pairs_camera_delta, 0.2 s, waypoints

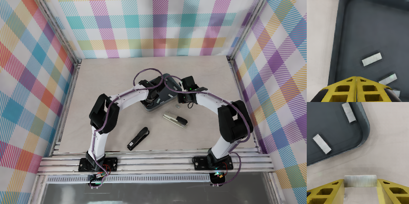R 186 -27 1042, -8 2 100, 98 -18 9, 34. L -35 -15 1024, -12 13 98, 75 -63 18, 0. Camera 951, -1 -50 -87

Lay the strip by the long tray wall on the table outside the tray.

R: position x=+32 y=+11 z=+6 rotation rx=+3.8 ry=+0.7 rz=+2.2 grip=-10 | L: position x=+0 y=-7 z=-7 rotation rx=+1.9 ry=-5.8 rz=-3.1
